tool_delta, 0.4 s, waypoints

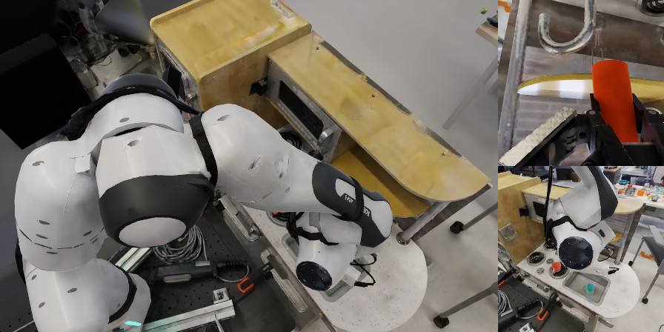R 291 866 372, 50 59 63, -79 3 61, 32. Camera 1152, 0 86 50, 100 0 0

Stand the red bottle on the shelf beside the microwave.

R438564545492500500468
